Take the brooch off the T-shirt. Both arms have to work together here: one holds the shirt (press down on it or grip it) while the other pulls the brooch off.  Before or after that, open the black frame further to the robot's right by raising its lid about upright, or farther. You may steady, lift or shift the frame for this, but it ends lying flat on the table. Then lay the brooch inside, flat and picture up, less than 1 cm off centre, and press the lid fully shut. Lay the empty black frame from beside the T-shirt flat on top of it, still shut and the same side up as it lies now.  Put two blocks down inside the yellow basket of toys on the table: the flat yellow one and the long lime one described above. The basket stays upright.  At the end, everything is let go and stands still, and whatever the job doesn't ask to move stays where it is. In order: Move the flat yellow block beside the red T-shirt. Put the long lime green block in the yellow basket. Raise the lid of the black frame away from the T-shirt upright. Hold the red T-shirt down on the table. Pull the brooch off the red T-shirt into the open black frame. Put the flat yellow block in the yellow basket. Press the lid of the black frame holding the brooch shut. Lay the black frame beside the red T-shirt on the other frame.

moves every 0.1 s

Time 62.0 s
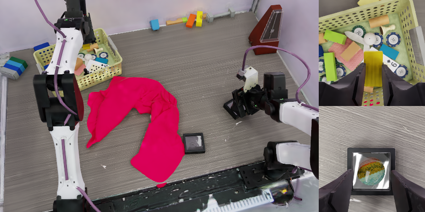C558 R576727395460565565584497554054 L439697445483573566597501524025

R502503497 L499502504
R501503497 L499492503
R501503497 L499489503
R501503497 L500493501
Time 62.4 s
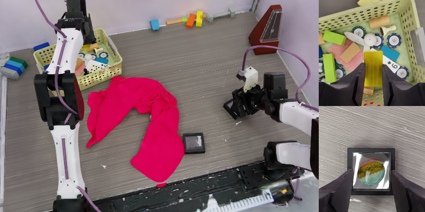C558 R576727395460565565584497554054 L439698446483573566597501525026

R502503497 L500496500
R502503497 L500497500
R502503497 L501497500
R501503497 L501497500
R501503497 L501497500
R501503497 L501497500
R499491501502500500500 L501512500499500500490
R496479505506500500500 L501527500496500499490
R494467510510499500500 L501542500494500499490
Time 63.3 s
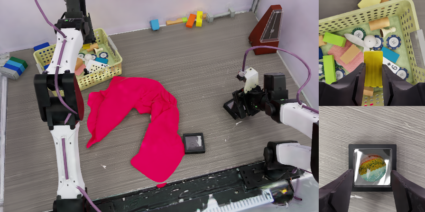C558 R576727393462567564584497554054 L438697447483572567597500524026

R493468513511499501500 L501543499493500499490
R487467513511493502506 L500558498491500498490
R480465513512488503506 L500567497489500498490
R476464513512485503505 L500566496490499498490
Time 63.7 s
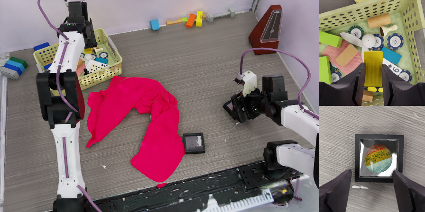C558 R576728389462570561583496556060 L439704447484574565597500524026

R467464506512479504511 L500563496491499498490
R459465500512475504510 L501558496493499499490
R451465494511471506516 L501543497496500499490
R448465491511470506510 L501533497497500499490
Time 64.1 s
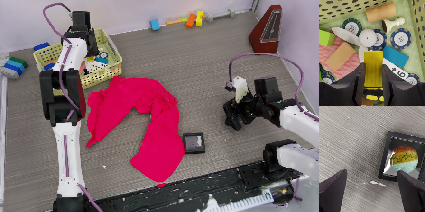C558 R568728381453573549569496572075 L438717447484577562597501524026

R448466490510471507516 L501525497497500499490
R447466489509471508510 L500521497497499499490
R446467489509472509507 L500521496496499500517
R445466489508472510500 L500522495496499500517
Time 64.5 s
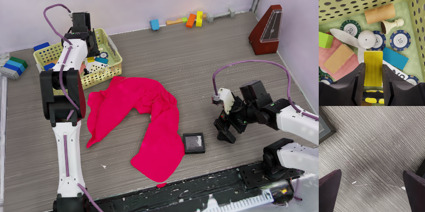C558 R561729371445577533550499587088 L439717448484576563597500524027

R442462494510472512500 L500521494495499500515
R438459496511472514500 L500519494496500500500
R436459497511473515500 L500497495
R435460496510474516500 L500474496500500500500
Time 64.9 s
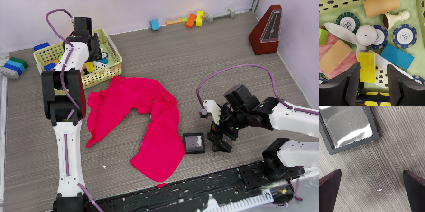C558 R552730359442581512523502597088 L439723446485579559597501524042

R442460503510480517500 L500466499
R441460504509481519500 L499453500503500501500
R440459504509482520500 L499444501505500501500
R438459503508481520500 L499440500505500501500
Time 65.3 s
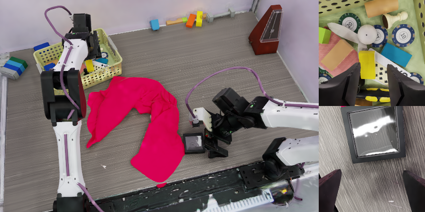C558 R547731353444583500508505600088 L439719446485579559597501524042

R442458507509485521500 L500446499505500501500
R448458514509490522500 L500445498505500501500
R453459518509493522500 L500446498505500501500
R454459519509494522500 L500444498505500501500
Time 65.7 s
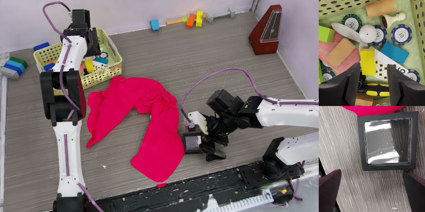C558 R544730351444583496501506600088 L439715446485580558597501524042

R454459519509494522500 L500443499506500501500
R455460518509495522500 L500447498506500501500
R458463518509495521500 L500451497505500501500
R466470515507497518500 L500451496505500501500
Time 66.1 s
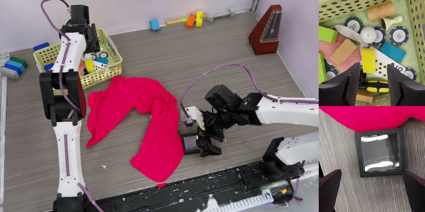C558 R538725353437577496498503600088 L439711446485579559597501524042

R476479511506498513500 L500448498506500501500
R484486508505499509500 L501451498506500501500
R489491506504500506500 L500455497506500501500
R494494506503500504500 L500459497505500501500
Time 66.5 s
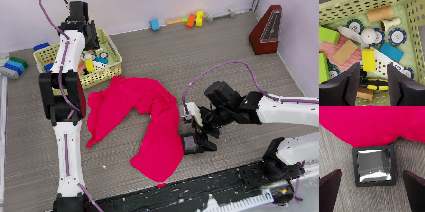C558 R534721355430572498496499600088 L439708447484579560597501524042

R497497504 L501460497505500501500
R499499502 L501460497505500501500
L500460498506500501500
L500462499506500501500
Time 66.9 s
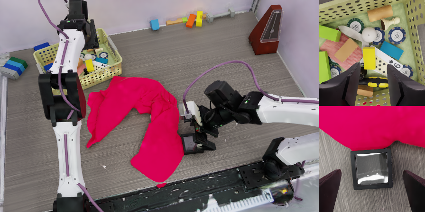C558 R533720356429570498495498600088 L439705446484578560597500524042

L500468499505500501500
L500480501504500501500
R502501500 L501497500
R502501500 L501512499
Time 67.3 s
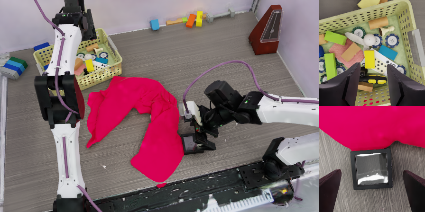C558 R533720356429570498495498600088 L438694446484574566597499525042

R502501500 L501516499497500500500
L500516499496500500500
L500516499497500500500
L501515499497500500500
L500515500497500500500
L500510501
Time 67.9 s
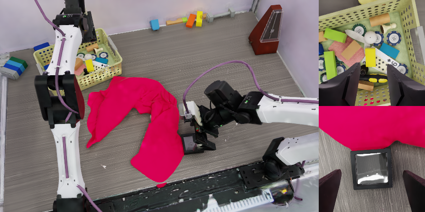C558 R533720356429570498495498600088 L438696446484575564597500525042

L500507502
L500506502
L500506502
L500504502
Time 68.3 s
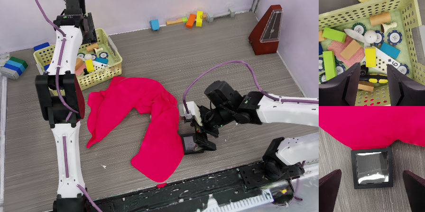C558 R533721355429571498495498600088 L438698446484576563597500525042

hold
L500496502
L499495502
L499495501
R497509500500498500500 L500495502
R496516500500496500500 L500495502
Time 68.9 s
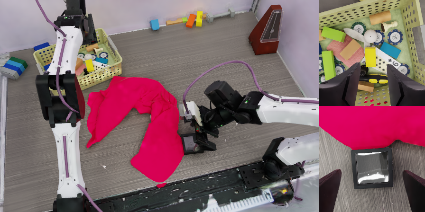C558 R533721356429571498495498600088 L438699446484576562597500525042

R494521500500494500500 L500495502
R495522499500494500500 L500495502
R497521498499495501500 L500496501
R499519497499497501500 L500497501
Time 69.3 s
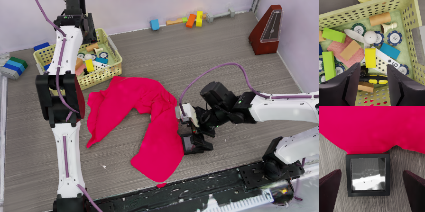C558 R531724357430571496491496599088 L438698446484576563597500525042

R502520495
R504521494
R504521494
R504521494
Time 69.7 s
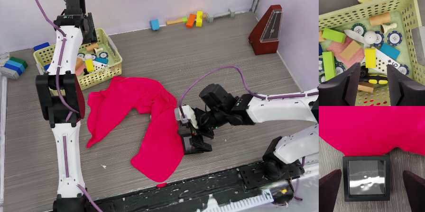C558 R530727357429571496490496599088 L438698446483576563597500525042

R504519494
R505516494
R505513494
R505512493
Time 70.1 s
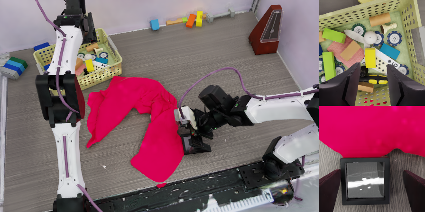C558 R530729357429570496490495599088 L438698446483576563597500525042

R506513493497499499500
R507513492497499499500
R507512493497499498500
R503506496
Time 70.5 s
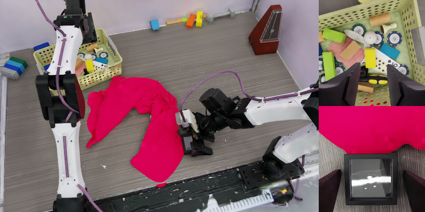C558 R532732355430571494489498599088 L438698446483576563597500525042

hold
hold
hold
hold
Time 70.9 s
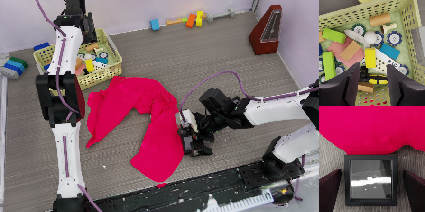C558 R531732355430571494489498599088 L438698446483576563597500525042

hold
R501500500500500500469
R501500500500500500469
R501500500500500500478
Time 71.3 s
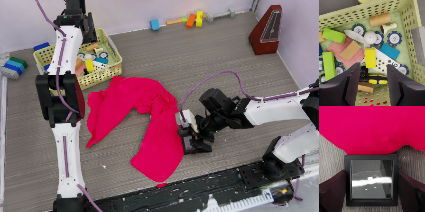C558 R531732355430571494489498599068 L438698446483576563597500525042

R501500500500500500490
R501500500500500500490
R501500500500500500490
R503479502
R506458504
R512455510500507500490
